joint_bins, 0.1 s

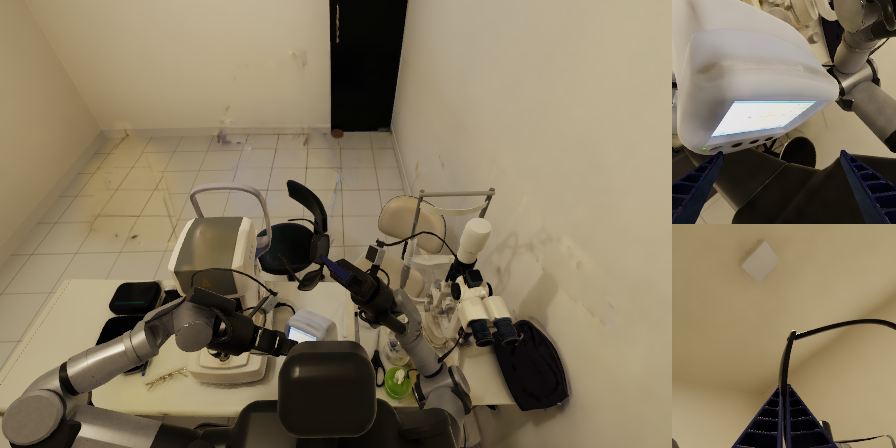R joints -41 -30 14 -116 0 -33 31, 333 -21 605, 4 54 84, 76 53 -37, 5. L joints 52 115 89 -136 148 51 56, 223 55 358, 5 -72 -69, -31 -67 67, 102. Camera -102 -40 1178, 68 -1 -73, -3 -100 -1

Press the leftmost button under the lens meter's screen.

128 128 128 128 128 128 128 0 128 128 128 128 128 128 128 255
